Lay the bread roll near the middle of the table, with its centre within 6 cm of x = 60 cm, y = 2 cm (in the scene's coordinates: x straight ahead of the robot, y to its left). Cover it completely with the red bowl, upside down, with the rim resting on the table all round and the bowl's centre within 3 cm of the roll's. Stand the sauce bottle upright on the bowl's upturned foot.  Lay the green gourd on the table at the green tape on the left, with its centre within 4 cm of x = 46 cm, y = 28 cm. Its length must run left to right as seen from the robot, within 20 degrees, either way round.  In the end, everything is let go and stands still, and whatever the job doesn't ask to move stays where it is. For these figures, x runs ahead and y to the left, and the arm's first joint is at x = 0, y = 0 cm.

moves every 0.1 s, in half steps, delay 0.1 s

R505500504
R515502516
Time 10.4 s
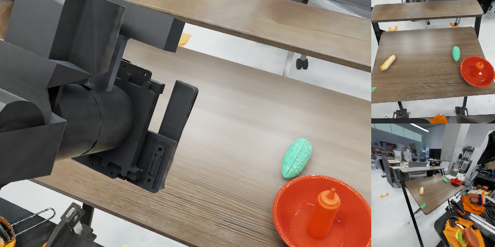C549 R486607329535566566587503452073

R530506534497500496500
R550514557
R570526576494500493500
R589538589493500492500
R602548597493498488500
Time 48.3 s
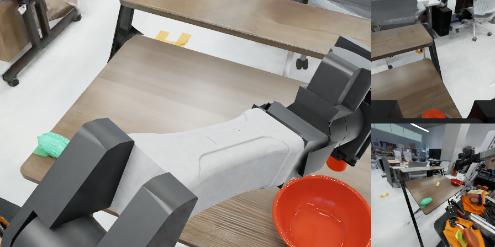C549 R562642364563549560568501427030

R492522554494496508490
R494512564495496506490
R499502557
R494520559498496504490
R490542557496496505490
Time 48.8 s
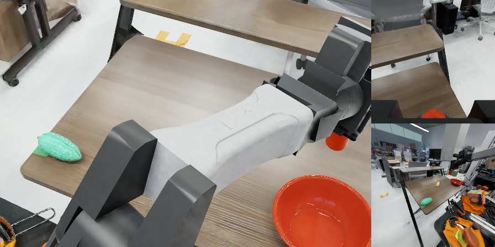C549 R564643376561550562571501430030

R497562554497494505490
R492578540495494506490
R483586521494494508490
R485576513496496505490
R488558512
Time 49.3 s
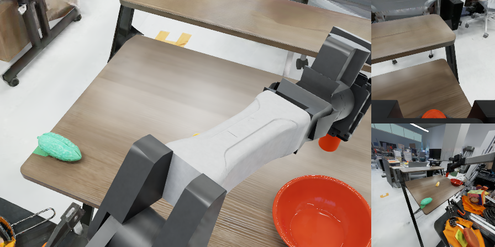C549 R565657381558554561572501431030

R490538515
R492534516505496498490
R492534516505496498490
R490536515504496497490
R491536514
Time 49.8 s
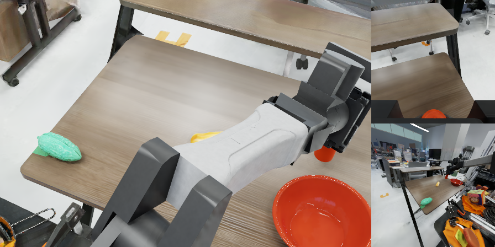C549 R565662382558554561572501431030

R490534513
R490532513
R490530513
R490530513
R489526510
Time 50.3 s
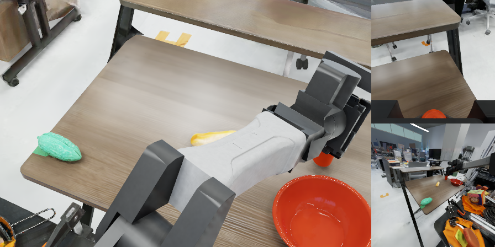C549 R565665382558553562572501431030

R487522509
R487518509
R488514512
R488512512
R488510512
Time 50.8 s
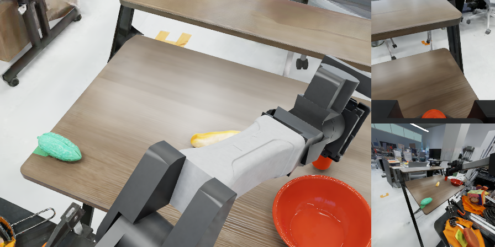C549 R565667382558553562572501431030

R489512510
R491508509
R496502505
hold
hold
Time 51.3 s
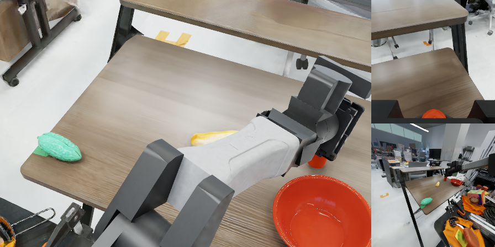C549 R563668384557552563573501432030

R504500497
R502500496
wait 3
R502492496499500502534
R501482498499500502534
R497470496499500502533
R495458496499500502513
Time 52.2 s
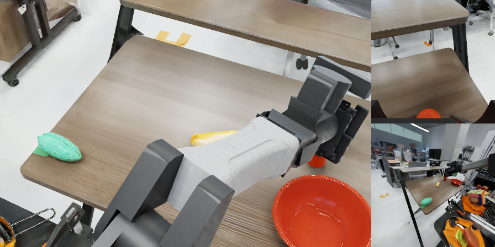C549 R563669384557553563574501432066

R493438492
R490418489
R484396483
R484376482506500496500
R483364479505500494500
